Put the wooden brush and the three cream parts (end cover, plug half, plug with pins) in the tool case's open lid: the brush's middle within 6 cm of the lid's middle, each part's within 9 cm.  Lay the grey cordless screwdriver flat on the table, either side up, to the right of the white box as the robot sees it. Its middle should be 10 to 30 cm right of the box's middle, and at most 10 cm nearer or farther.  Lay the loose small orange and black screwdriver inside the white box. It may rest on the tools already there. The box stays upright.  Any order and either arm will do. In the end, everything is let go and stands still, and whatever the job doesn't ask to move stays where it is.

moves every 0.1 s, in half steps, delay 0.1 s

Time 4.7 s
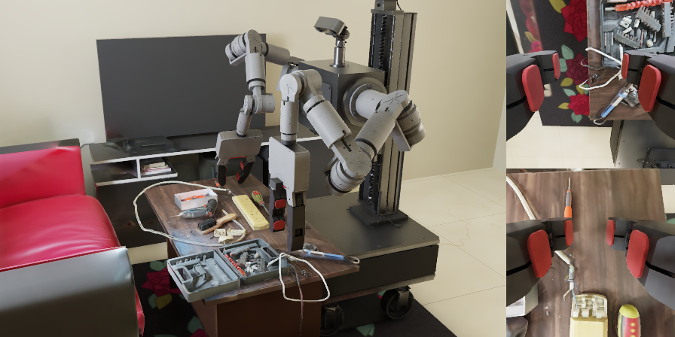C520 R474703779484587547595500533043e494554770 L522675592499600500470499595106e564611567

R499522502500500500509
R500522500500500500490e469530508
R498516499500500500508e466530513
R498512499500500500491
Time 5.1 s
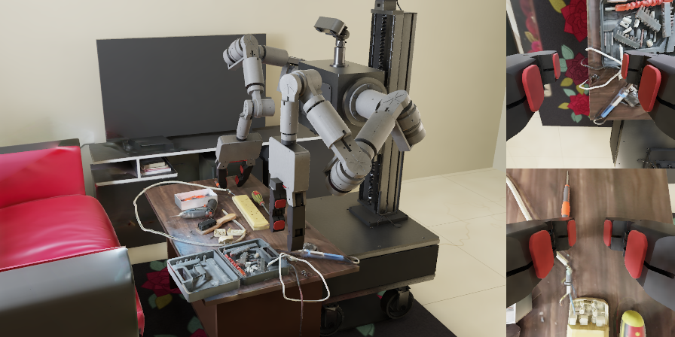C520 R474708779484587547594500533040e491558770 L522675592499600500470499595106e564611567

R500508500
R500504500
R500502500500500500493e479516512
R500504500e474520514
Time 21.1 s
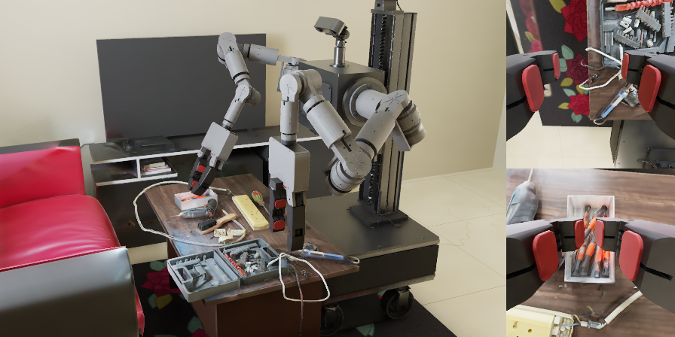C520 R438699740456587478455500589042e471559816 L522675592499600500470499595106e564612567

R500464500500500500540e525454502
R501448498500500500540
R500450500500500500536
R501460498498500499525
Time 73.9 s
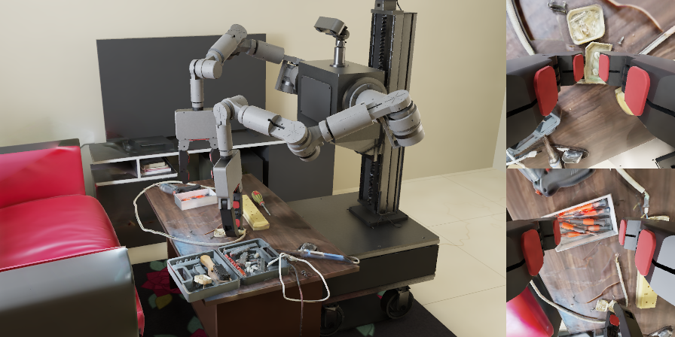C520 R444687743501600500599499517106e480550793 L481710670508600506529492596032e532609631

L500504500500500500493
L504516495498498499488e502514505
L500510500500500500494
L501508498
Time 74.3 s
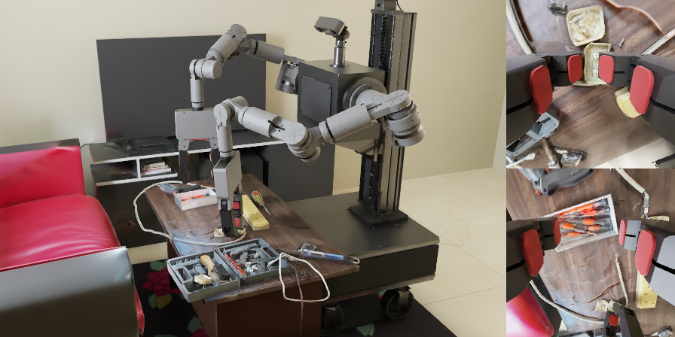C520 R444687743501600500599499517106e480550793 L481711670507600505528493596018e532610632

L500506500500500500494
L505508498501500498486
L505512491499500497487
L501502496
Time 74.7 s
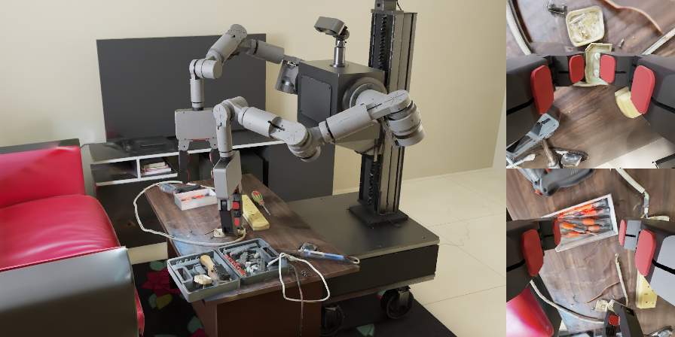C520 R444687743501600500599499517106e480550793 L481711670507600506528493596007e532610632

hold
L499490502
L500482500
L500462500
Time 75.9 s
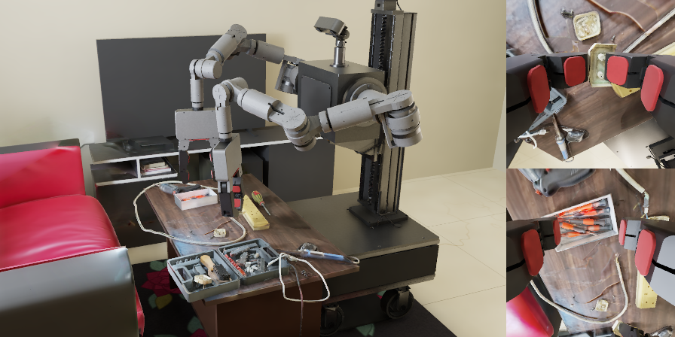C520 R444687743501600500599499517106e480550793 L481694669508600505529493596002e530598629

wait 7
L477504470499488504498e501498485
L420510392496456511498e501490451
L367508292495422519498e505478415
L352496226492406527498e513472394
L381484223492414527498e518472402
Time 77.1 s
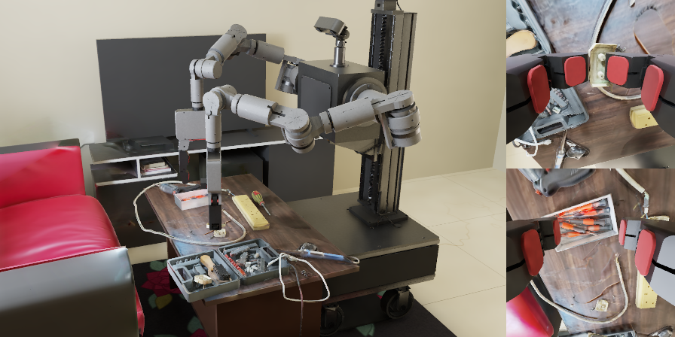C520 R444687743501600500599499517106e480550793 L458696632493600502481497598002e531596618

L433484304496444518498e514478437
L476492419497478508498e506490477
L493496489
hold
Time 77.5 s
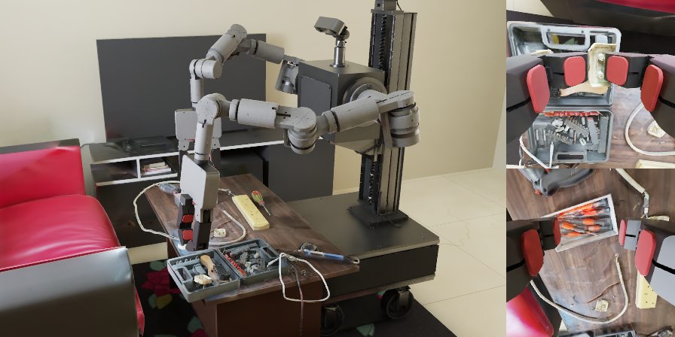C520 R444687743501600500599499517106e480550793 L449693608485599497458496591002e533593608

hold
hold
hold
L500510500
L500520500
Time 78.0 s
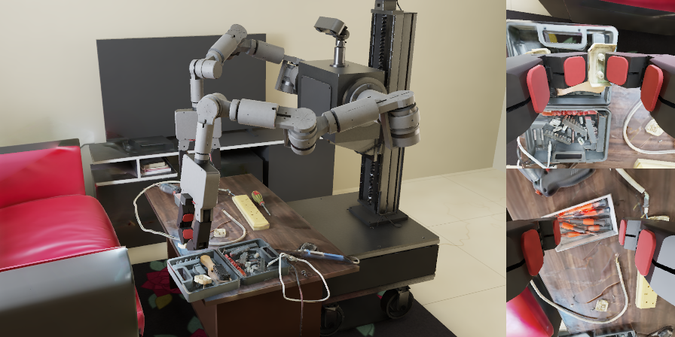C520 R444687743501600500599499517106e480550793 L450694608485599497458496591002e534594607

L500524500
L500524500
L500524500
L500524500
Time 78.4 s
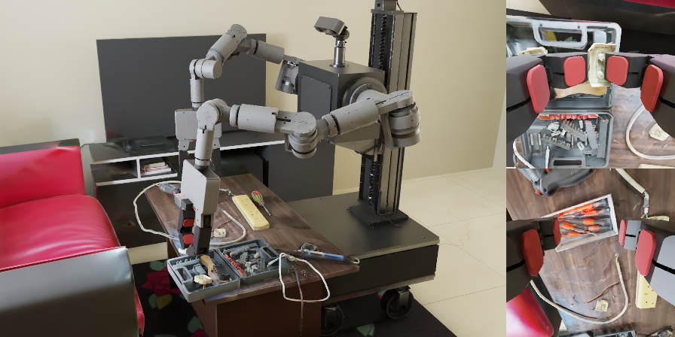C520 R444687743501600500599499517106e480550793 L450699608485599497458496591002e534596607

L500518500
L500512500
L498508499
L498506499
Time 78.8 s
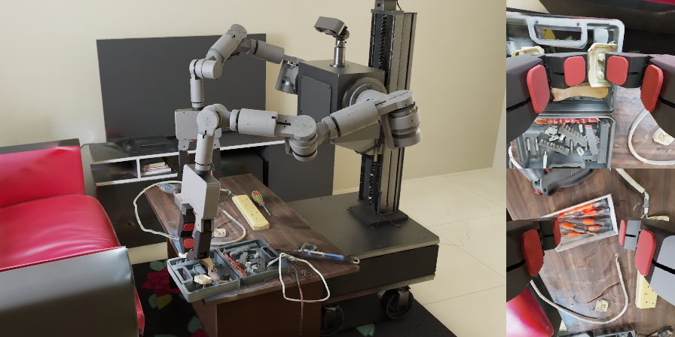C520 R444687743501600500599499517106e480550793 L450702608485599498458496590002e534598607

L500502500500500500540
L500498500500502500540e500508506
L500496500500500500525e500508506
L501494496
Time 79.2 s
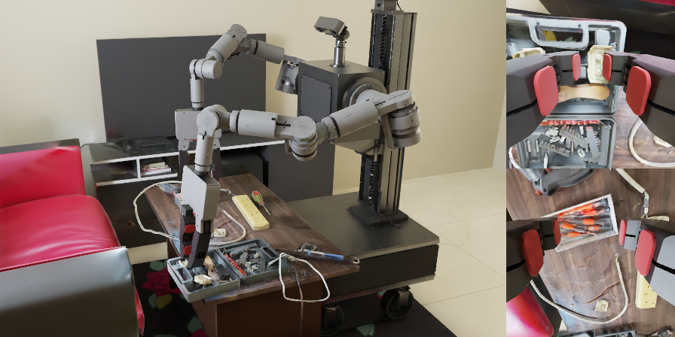C520 R444687743501600500599499517106e480550793 L449702607485599497458496590044e534599607

L500494500500500500507
L499494502500502500508
L500488500500500500506
L501480498500500500511
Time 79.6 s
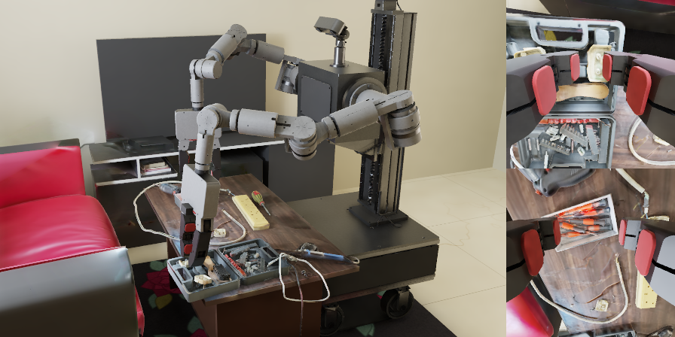C520 R444687743501600500599499517106e480550793 L450701607485599497458496591052e534598607

L500462500500500500540
L500448500500500500540
L497450501500500500520
L499460502500500500507
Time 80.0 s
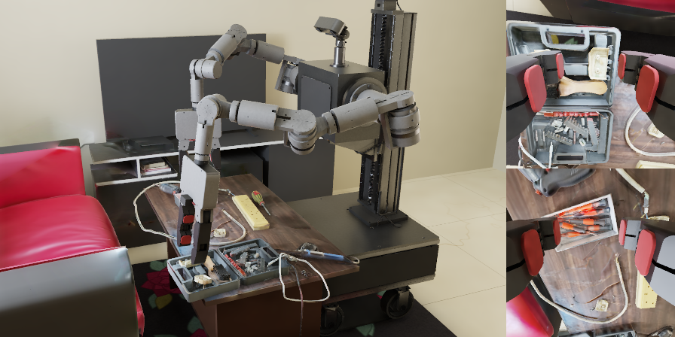C520 R444687743501600500599499517106e480550793 L449692606485599497457497590104e533594608

L499478502
L500494500
hold
hold
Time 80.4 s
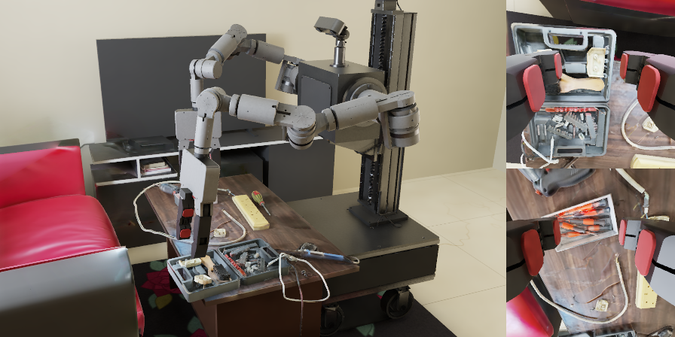C520 R444687743501600500599499517106e480550793 L449689607485599497457496590106e533592609

hold
hold
hold
L499500502e500500500
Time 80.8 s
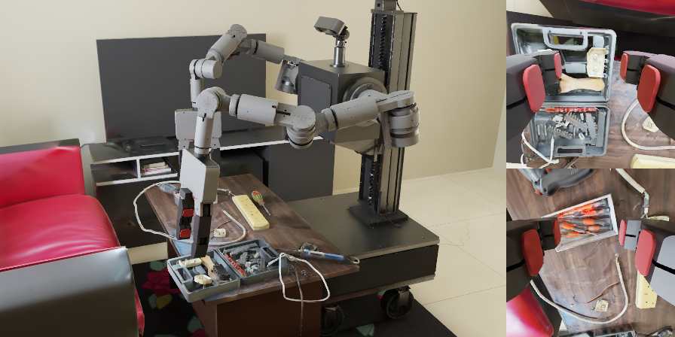C520 R444687743501600500599499517106e480550793 L449689607485599497457496590105e533592610

L499500508502496501500e499500502
L499500521502490501500e497500508
L499500532504486499500e497498514
L500500540504482499500e496498518
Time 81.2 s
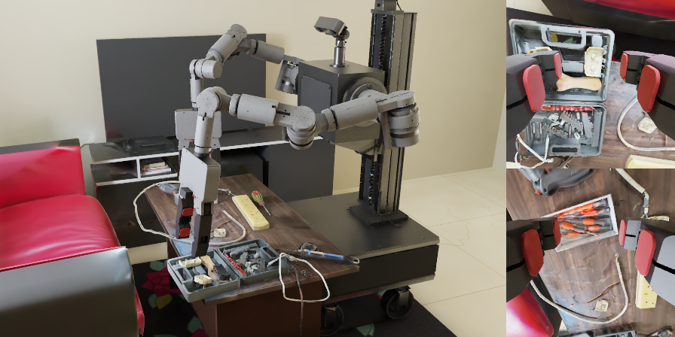C520 R444687743501600500599499517106e480550793 L449689610485599497453495588106e533592610

L499500549504478499500e496500518
L500502558504476499500e495500519
L504502565506472500500e496500518
L507502569507470498500e496502518
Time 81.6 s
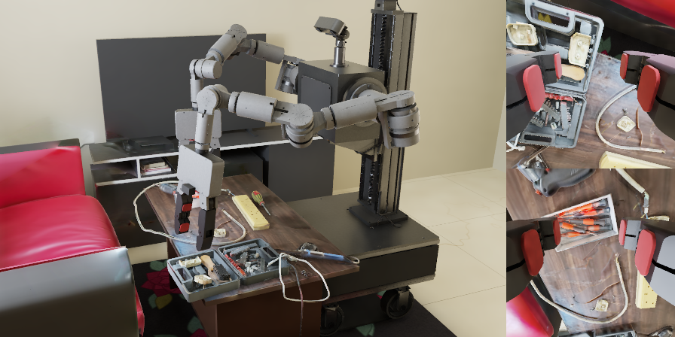C520 R444687743501600500599499517106e480550793 L449689621485599498439492579106e532591614

L510504572507468498500e494498528
L513502575507466498500e496500524
L516502578508466496500e496498528
L519504577506466496500e494496534
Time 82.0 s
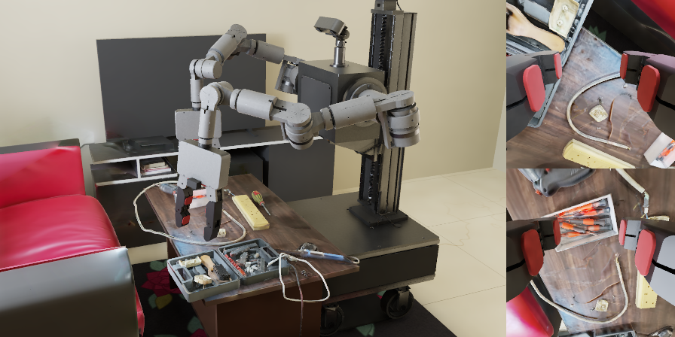C520 R444687743501600500599499517106e480550793 L452689636487599501421489561106e531592619

L520504580506466496500e496498528
L524506575506466496500e498500525
L527504573506466496500e499502521
L528504570504468495500e498500523
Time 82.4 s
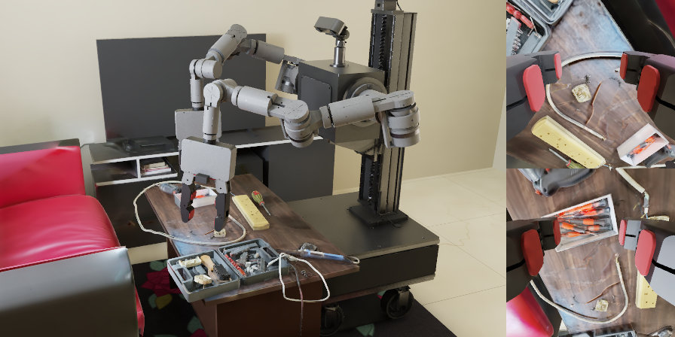C520 R444687743501600500599499517106e480550793 L457691654490599502407490535106e530591626

L531506562503470497500e499500521
L530506560503472497500e498502516
L529508549502474494500e499498525
L526504546501476496500e499496525
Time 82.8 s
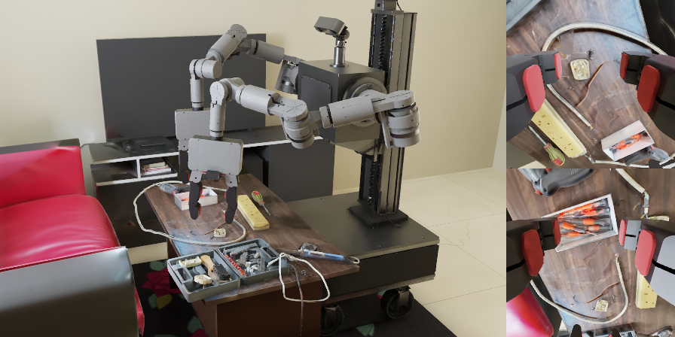C520 R444687743501600500599499517106e480550793 L463692666492600502401492514106e530591629

L524502540501480496500e500498517
L520504528501486496500e500500517
L514502520501490498500e500500511
L508502513500494500500e500500506
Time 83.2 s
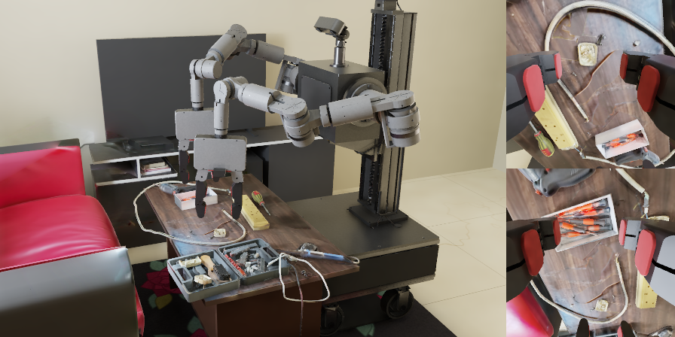C520 R444687743501600500599499517106e480550793 L467692672494600503400494503106e530591633

L502500505e501498504
hold
hold
hold
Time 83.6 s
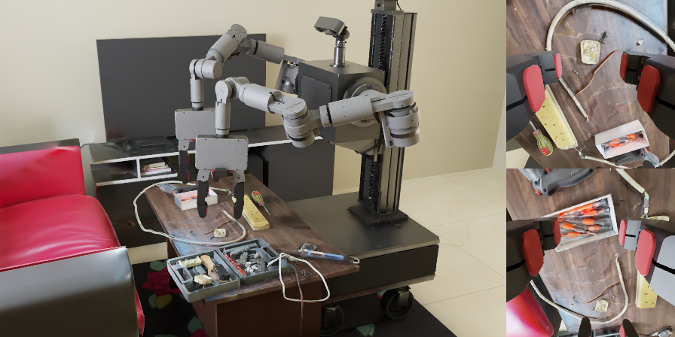C520 R444687743501600500599499517106e480550793 L468693673494600502400494502106e530592633

hold
L499510502501500498500
L500522500503500497500
L501526503e499536496
L501526503e501542496
L503528499503500499500
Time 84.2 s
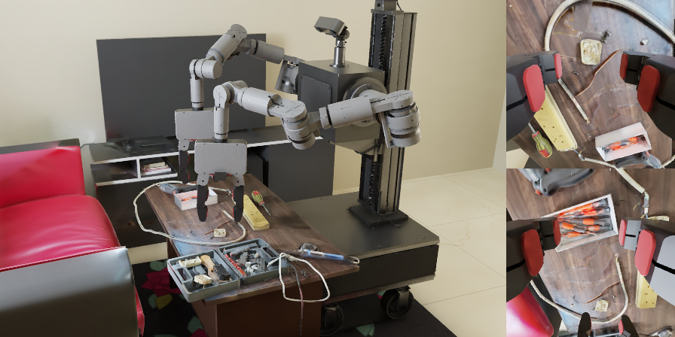C520 R444687743501600500599499517106e480550793 L468698673495600504400495501106e530594632

L502528501
L502528501503500499492
L501526503503500499492e502528505
L499526502503500499490e502528507
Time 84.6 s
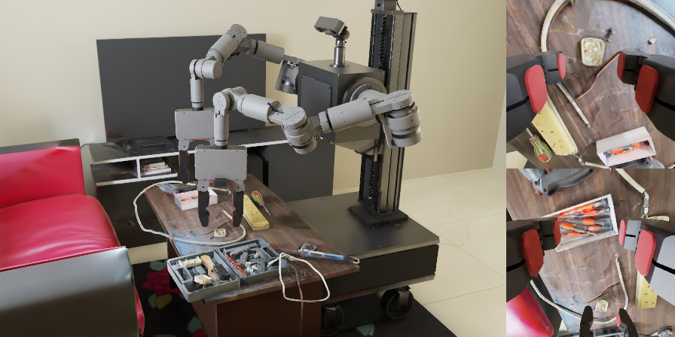C520 R444687743501600500599499517106e480550793 L468703674496600506400496501092e530599632

L501526498
L500524500500500500505
L500522500500500500490
L500516500500500500508
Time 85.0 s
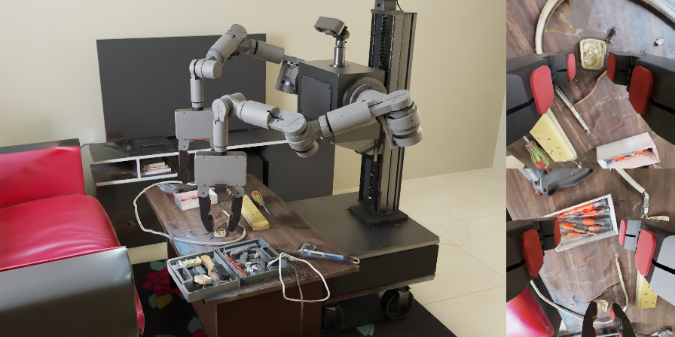C520 R444687743501600500599499517106e480550793 L469707674497600507400496501071e531603632

L502512501500500500492
L500508500
hold
L500502500500500500494
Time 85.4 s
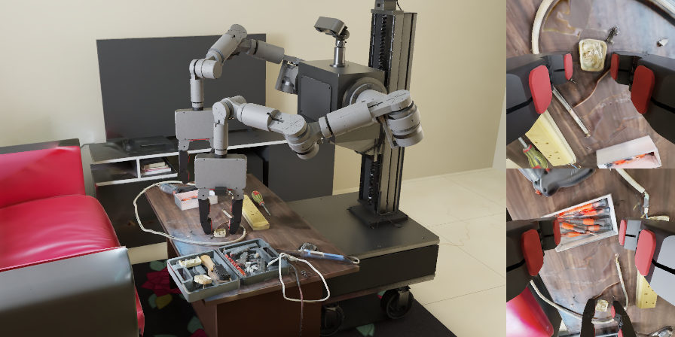C520 R444687743501600500599499517106e480550793 L468709674496600507400496501073e531604632

L500504500500500500493
L500502500
L503502499501500498495
hold
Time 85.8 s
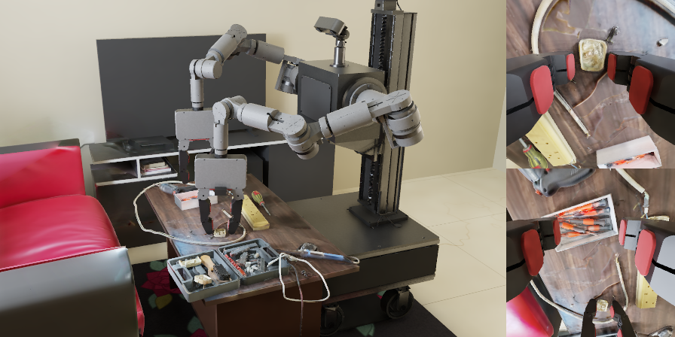C520 R444687743501600500599499517106e480550793 L468709674496600507400496501066e531604632

hold
L503502499500500500493
L503504499500500500492
L502506501500500500495
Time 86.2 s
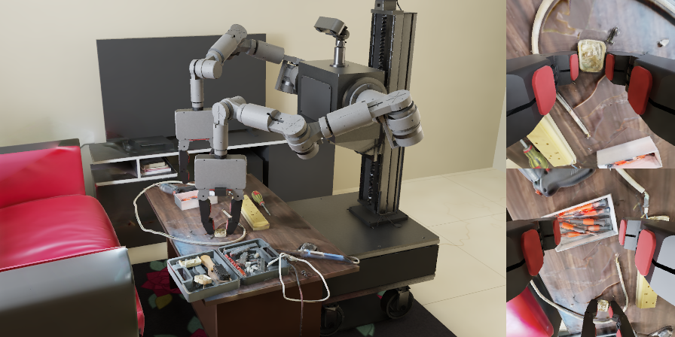C520 R444687743501600500599499517106e480550793 L468710674496600507400496502055e531604632

L502510501500500500492
L500508500500500500496
L502510494499498497492
L503504497
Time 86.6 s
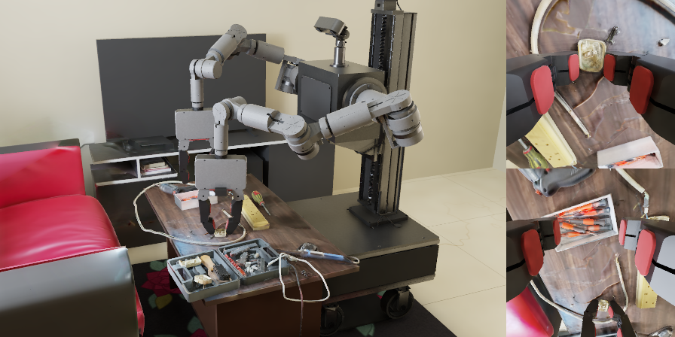C520 R444687743501600500599499517106e480550793 L468710674496600506400496501043e531605632

L501502498500500500494e502512501
L503504499500500500489e503522497
L503506499
L500502500500500500465
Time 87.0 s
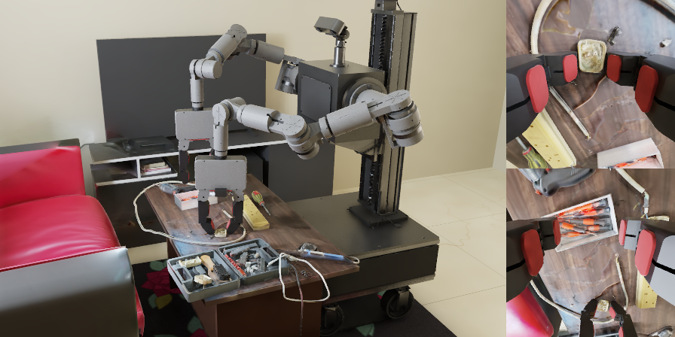C520 R444687743501600500599499517106e480550793 L469711674497600506400497501035e531605633

L502504501500500500472e503512499
L502502501500500500484
hold
L500492500
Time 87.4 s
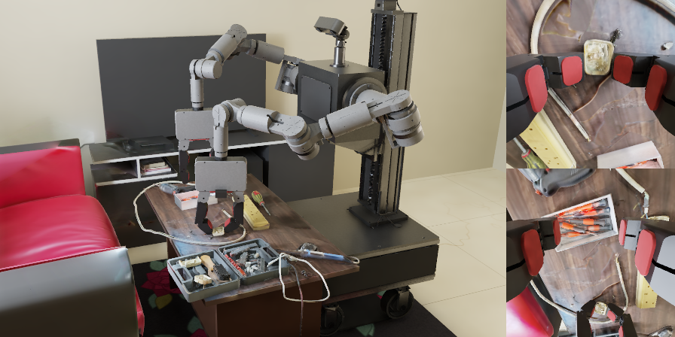C520 R444687743501600500599499517106e480550793 L469712673497600506400497501008e531605633

L500482500
L498460499
L500442500
L500426500
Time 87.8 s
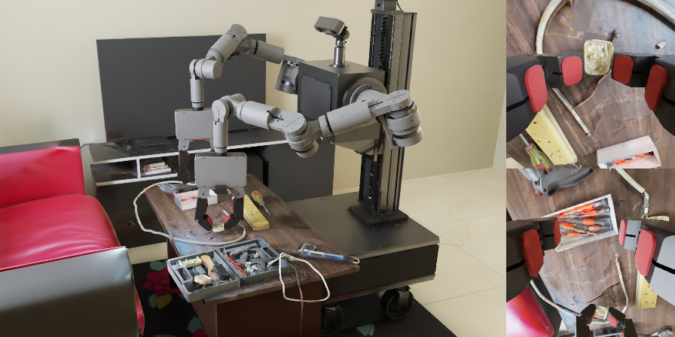C520 R444687743501600500599499517106e480550793 L469706673497600506400497501008e530601632

L500416500
L499446502
L500486500
hold
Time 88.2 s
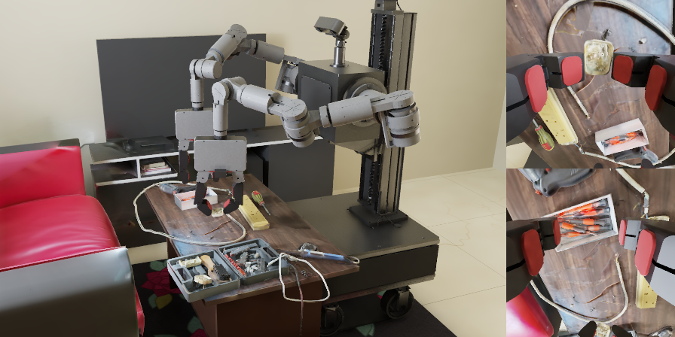C520 R444687743501600500599499517106e480550793 L469693674497600506400497501008e530592632

L500504500
L500500500
L500500500
hold
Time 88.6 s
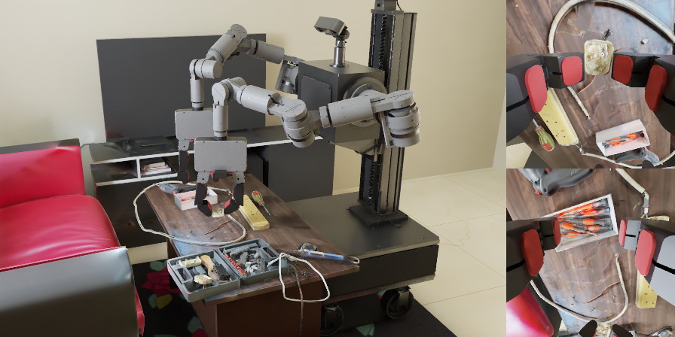C520 R444687743501600500599499517106e480550793 L469694674497600506400497501008e530592631

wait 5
L484502462499492502497e500500483
L446506360497472503497e501500439
L422506244494452506497e508498396
L432500176492442510497e519498364
L464494192492446510497e527496372
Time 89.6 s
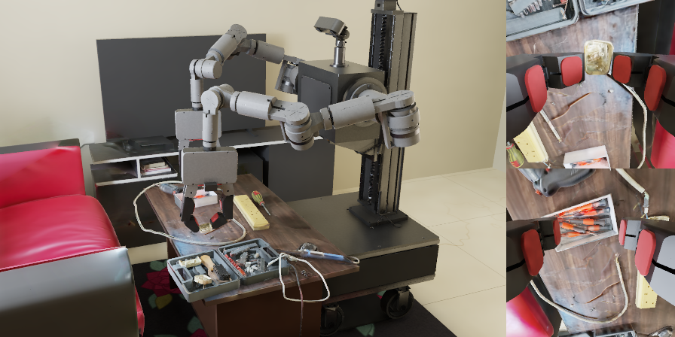C520 R444687743501600500599499517106e480550793 L458695637492600502403493477008e531592619

L491494288494464506497e523496419
L501496415497486501497e510498472
L499498485
Le502500494
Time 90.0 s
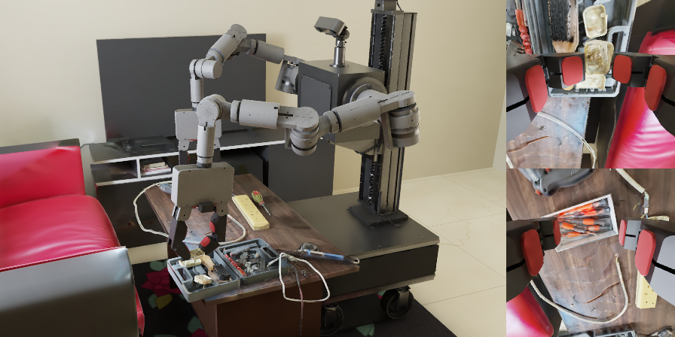C520 R444687743501600500599499517106e480550793 L456694601490599496410489457008e535591604

Le503502491
Le503504491
Le503504491
Le503504491
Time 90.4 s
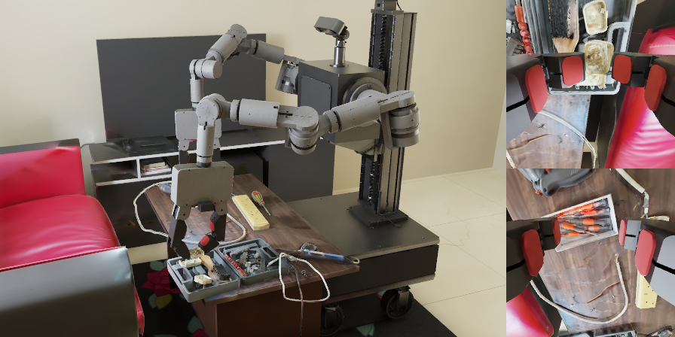C520 R444687743501600500599499517106e480550793 L455694602489599497410489457008e534591604

L499508502e503514492
L500516500e503522492
L503520499e503524491
L502520501e503522491
L500520500
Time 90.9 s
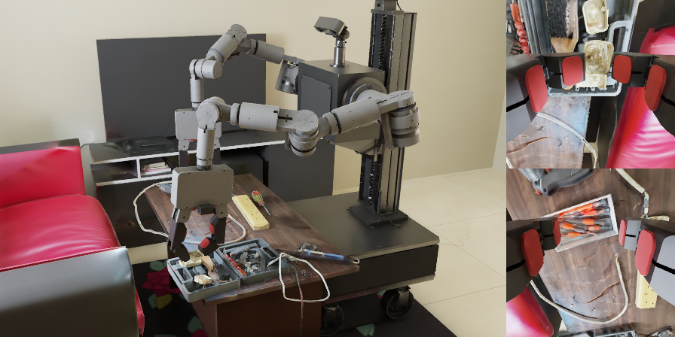C520 R444687743501600500599499517106e480550793 L455697602489599497410489458008e534594604

L501522498
L500516500e503520492
L502512501
L500510500
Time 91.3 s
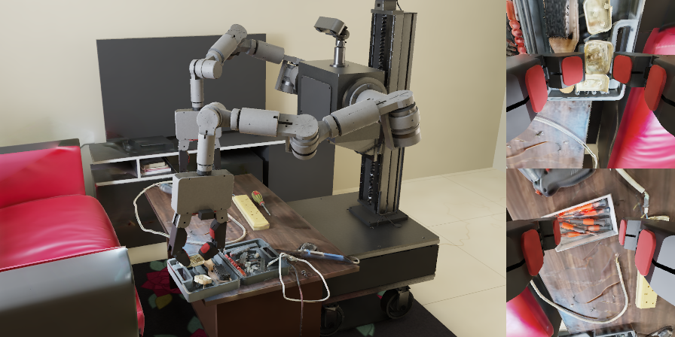C520 R444687743501600500599499517106e480550793 L455700601489599497410489457008e535597604

L500508500
L498500499499500502540
L500496500500500500540
L501496498500500500540
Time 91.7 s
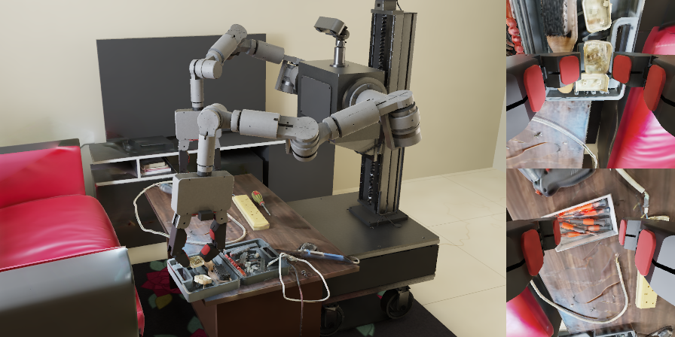C520 R444687743501600500599499517106e480550793 L455701602489599497410489457048e535598604

L500496500500500500512e500504500
L500494500500500500508
L501494498500500500506
L500488500500500500507
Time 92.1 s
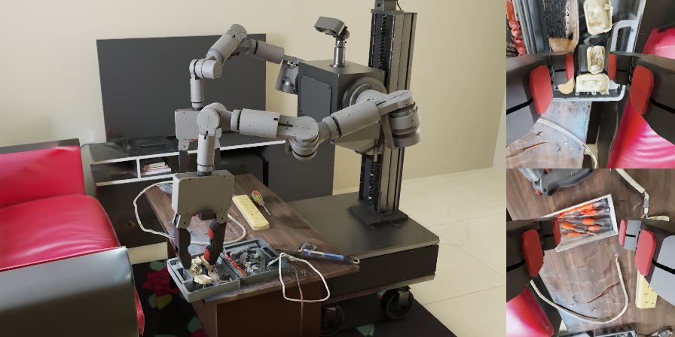C520 R444687743501600500599499517106e480550793 L455700602489599497410489457061e535598604

L500480500500500500512
L501462498500500500535
L500448500500500500540
L498450499500500500510
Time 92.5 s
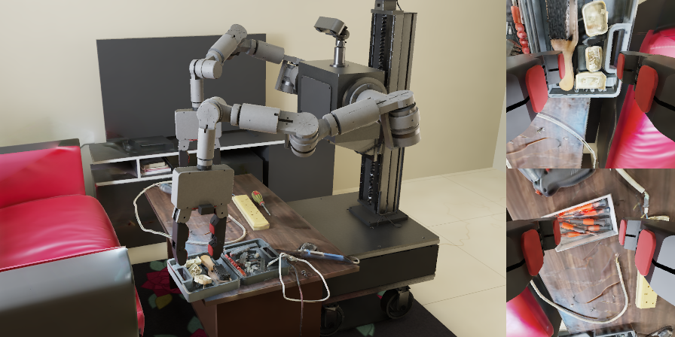C520 R444687743501600500599499517106e480550793 L455694601489599497410488457101e535595604

L500460500
L500480500
L501496496
hold
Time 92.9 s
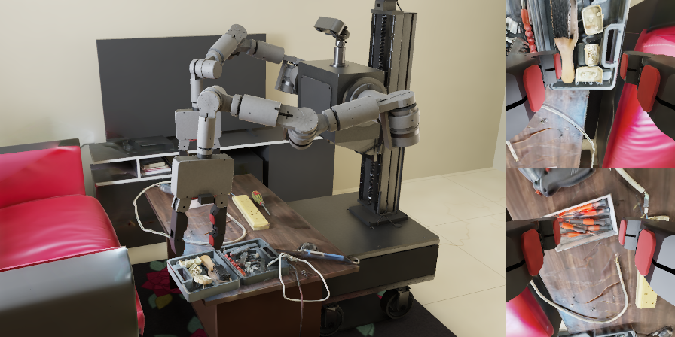C520 R444687743501600500599499517106e480550793 L455688601488599497410488457106e534592606

hold
hold
hold
hold
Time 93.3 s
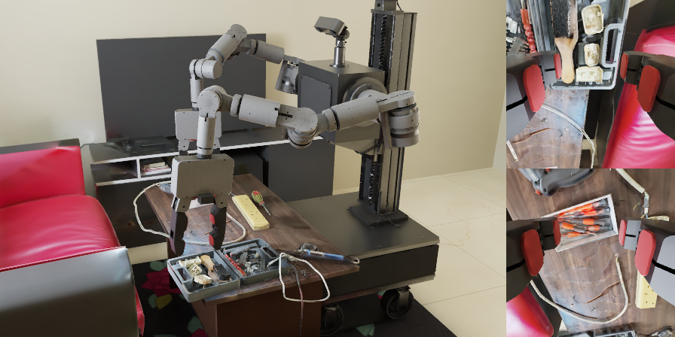C520 R444687743501600500599499517106e480550793 L455688601488599497410488457106e534592607

hold
hold
hold
hold
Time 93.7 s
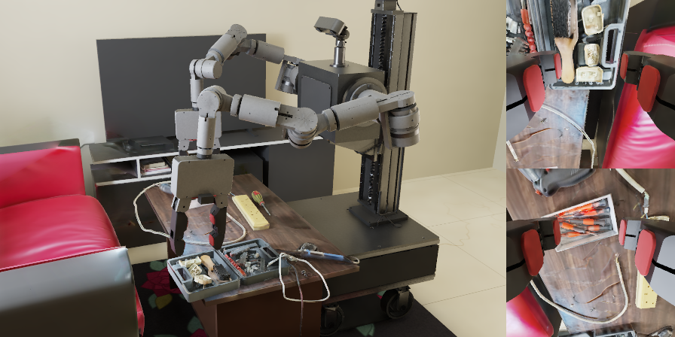C520 R444687743501600500599499517106e480550793 L455688601488599497410488457106e534592607

hold
hold
hold
hold
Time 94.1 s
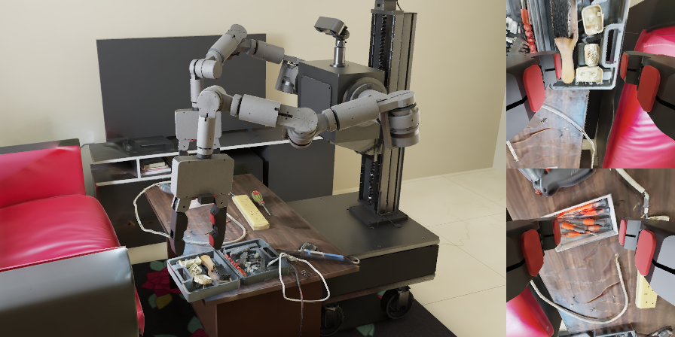C520 R444687743501600500599499517106e480550793 L455688601488599497410488457106e534592607

hold
hold
hold
hold
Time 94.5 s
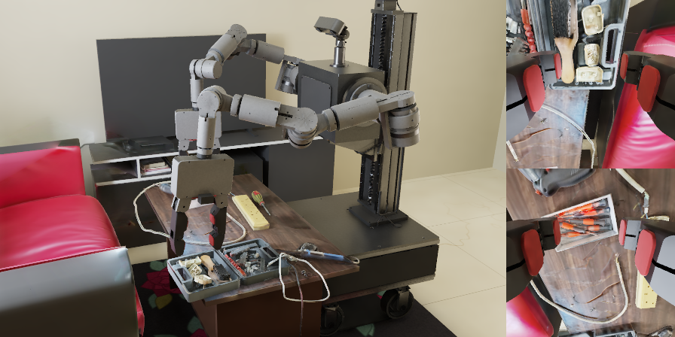C520 R444687743501600500599499517106e480550793 L455688601488599497410488457106e534592607

done
